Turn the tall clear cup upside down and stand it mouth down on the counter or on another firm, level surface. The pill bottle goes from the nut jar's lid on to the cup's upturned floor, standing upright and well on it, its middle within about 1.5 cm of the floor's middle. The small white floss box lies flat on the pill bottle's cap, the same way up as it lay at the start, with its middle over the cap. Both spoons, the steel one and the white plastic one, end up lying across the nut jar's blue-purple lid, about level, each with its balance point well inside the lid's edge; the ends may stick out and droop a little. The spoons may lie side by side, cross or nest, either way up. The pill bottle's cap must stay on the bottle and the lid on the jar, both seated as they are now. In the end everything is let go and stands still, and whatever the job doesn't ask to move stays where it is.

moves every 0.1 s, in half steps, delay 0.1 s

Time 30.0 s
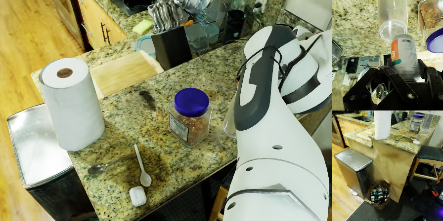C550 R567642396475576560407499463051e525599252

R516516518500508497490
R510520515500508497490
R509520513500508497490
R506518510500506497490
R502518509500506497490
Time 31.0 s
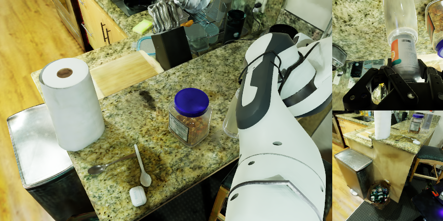C550 R570649398476577560406498465051e526601255

R496502504
R496502504
R496502504
R496502501
R493502498
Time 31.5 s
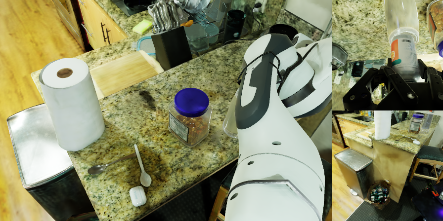C550 R570649399478576561406499466051e526601255

R495502494
R496502493
R496502493
R498502491
R498502494
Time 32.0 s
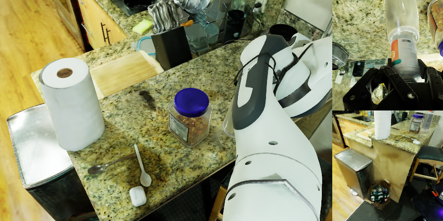C550 R570649399479577561406500467051e526601255

R499502496
hold
hold
hold
hold
R501502501500498500522
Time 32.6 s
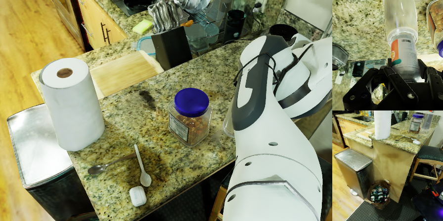C550 R569649399479577561406500467051e526600254

R501502501500498500522
R501500501500498500522
R501498501500498500514
R501496501
R501496501
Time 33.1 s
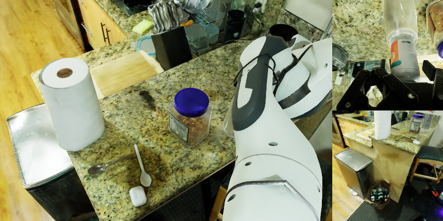C550 R569650399479577560406499467073e526600254

R501496501
R501496501
R501496501
R501496501
R501496501
R501496501
R506476495
R509456486
R504454459
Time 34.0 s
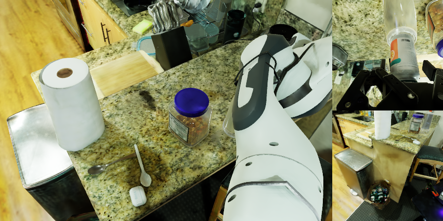C550 R569647398478577560406499466073e525600253

R497458430
R492472427
R474510422496502498500
R459542421493502498500
R448566420492502497500
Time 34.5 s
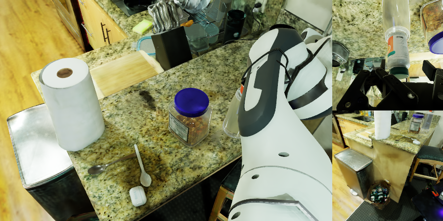C550 R569642389478577559406499466073e523596247

R457558439496502496500
R447556446496504496500
R439554450495504494500
R429558448493504493500
R443544457495506494500
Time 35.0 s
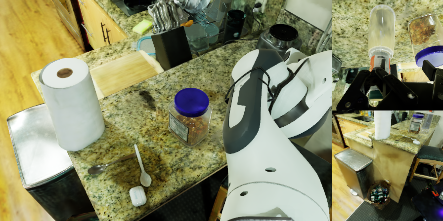C550 R561651382478581555407498465073e519592240

R440544457496508496500
R437544457495510497500
R429550456493510495500
R443540463495510497500
R440540462496510496500
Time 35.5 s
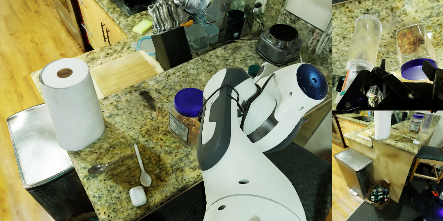C550 R547661375479584550407499464073e515589234

R439542461493510495500
R430550458493510495500
R444538464496510496500
R443540465496510496500
R440540462495510494500
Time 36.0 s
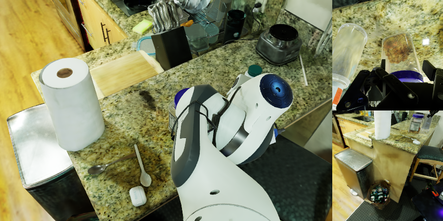C550 R536668371481587545407498464073e512588231

R432546459493510495500
R444536467496510496500
R443536465496510496500
R441538464496510496500
R431544462496510496500
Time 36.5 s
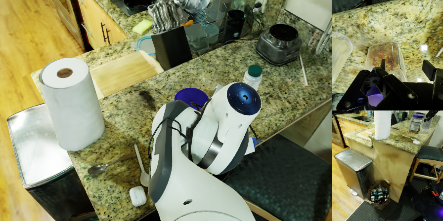C550 R525676365484591539406498465073e509587229

R445534468499510496500
R440532468499510496500
R435530466496510496500
R426532464496510496500
R441524472499510496500
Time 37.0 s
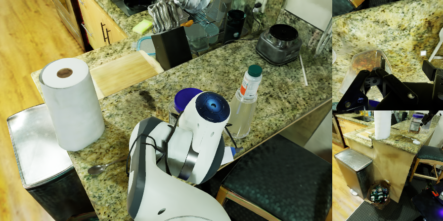C550 R512684360486593534406499466073e507586227

R437520471500508497500
R432518469500508497500
R421518468497510497500
R436512474500510497500
R435518478500508497500
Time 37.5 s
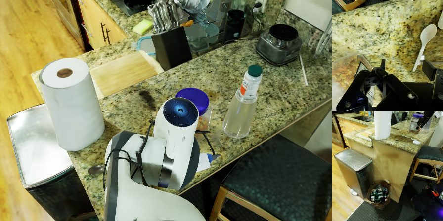C550 R498688356488595529406499467073e505586226

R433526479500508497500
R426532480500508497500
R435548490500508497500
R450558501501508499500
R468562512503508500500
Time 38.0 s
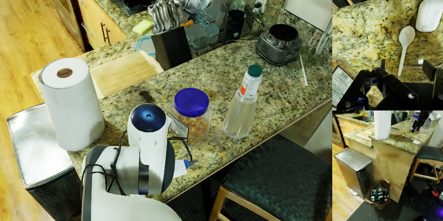C550 R487693352491596526406500467073e503587227

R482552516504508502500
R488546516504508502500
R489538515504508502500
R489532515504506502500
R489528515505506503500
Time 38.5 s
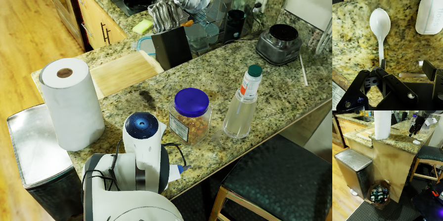C550 R485702354491596525405500468073e504588232

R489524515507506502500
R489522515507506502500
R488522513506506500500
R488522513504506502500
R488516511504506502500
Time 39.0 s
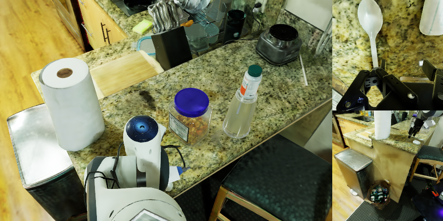C550 R485705355491596526405500467073e504589235

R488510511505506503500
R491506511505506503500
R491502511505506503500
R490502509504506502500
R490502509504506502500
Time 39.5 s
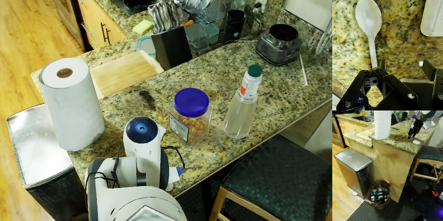C550 R485706355491596526405500468073e504589236

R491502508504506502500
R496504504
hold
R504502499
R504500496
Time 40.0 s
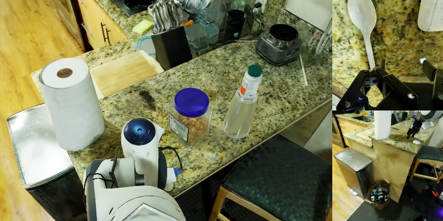C550 R483707357491596528405499470073e504589237

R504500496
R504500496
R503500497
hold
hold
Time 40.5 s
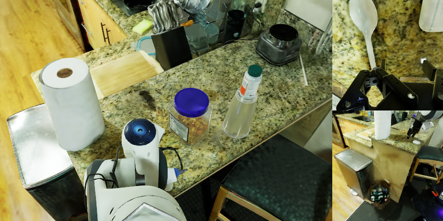C550 R484707357491596528404500470073e504589237

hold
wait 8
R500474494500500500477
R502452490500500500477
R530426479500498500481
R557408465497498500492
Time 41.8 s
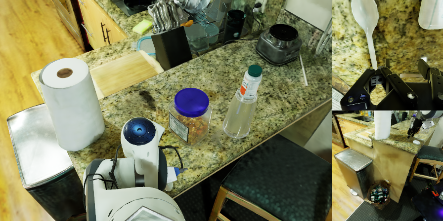C550 R484702357492595530404501471050e504588234

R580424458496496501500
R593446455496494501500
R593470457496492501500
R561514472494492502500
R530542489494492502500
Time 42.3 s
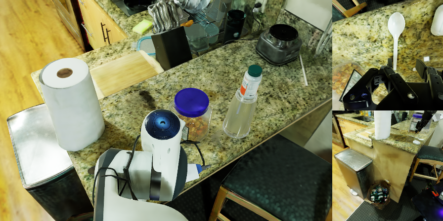C550 R501692352493595530404502471050e504586224

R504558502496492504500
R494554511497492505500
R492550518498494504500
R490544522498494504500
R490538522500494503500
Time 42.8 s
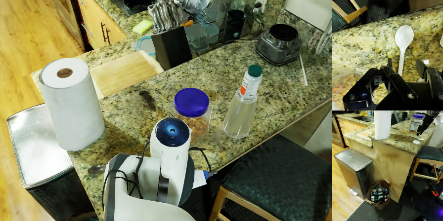C550 R502699350492596528405501470050e505586226

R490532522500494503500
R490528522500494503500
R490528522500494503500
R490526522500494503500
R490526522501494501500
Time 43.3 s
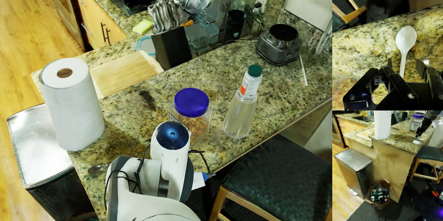C550 R502704352492596528405501470050e506587230

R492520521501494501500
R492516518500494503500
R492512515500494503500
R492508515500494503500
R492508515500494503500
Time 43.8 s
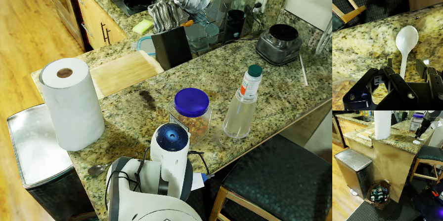C550 R501706352492596528405501470050e506588232

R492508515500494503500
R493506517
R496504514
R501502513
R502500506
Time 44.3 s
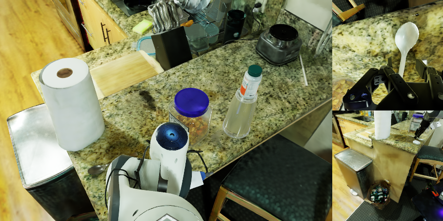C550 R500707354490595528405500468050e506588233

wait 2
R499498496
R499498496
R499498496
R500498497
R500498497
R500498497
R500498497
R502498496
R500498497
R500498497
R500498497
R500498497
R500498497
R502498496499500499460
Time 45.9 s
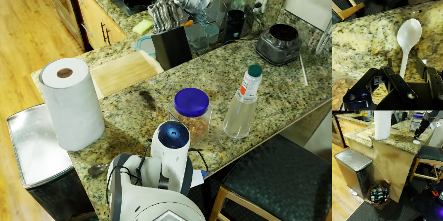C550 R501707355490595528405499468050e506588234

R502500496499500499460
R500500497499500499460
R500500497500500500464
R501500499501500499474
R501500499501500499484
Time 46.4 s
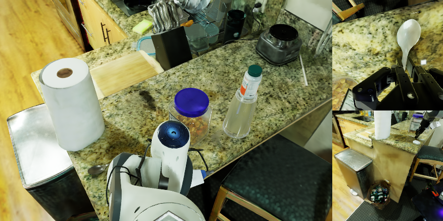C550 R500706354490596528405499467013e506588234

R501502499501500499492
R501502499500500500493
R501502499500500500493
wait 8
R501478499
R501454499
R506416519
R509382540
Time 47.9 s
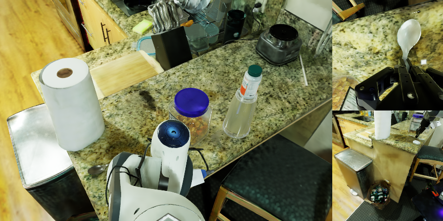C550 R501703354490595528405500467007e506588233

R513362566
R516358582
R519364590
R518370596
R519376600
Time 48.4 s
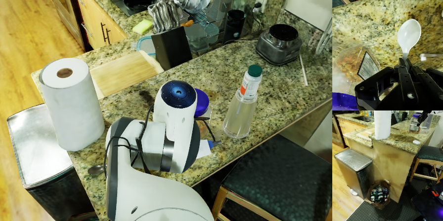C550 R504676365490595530406501467007e506587231

R521382605
R540400614
R558416625
R568454622
R567484612
